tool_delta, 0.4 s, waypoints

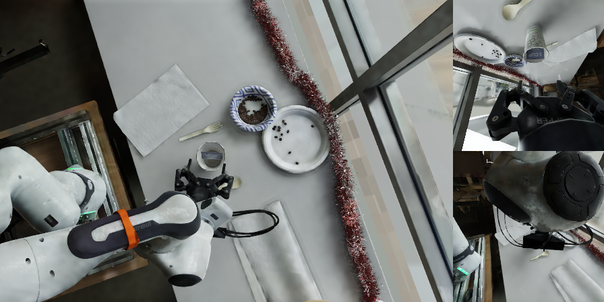R -55 1039 75, 10 63 77, -99 0 14, 88. Camera 1255, 0 99 10, 100 0 0

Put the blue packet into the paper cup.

R500499500501501500499
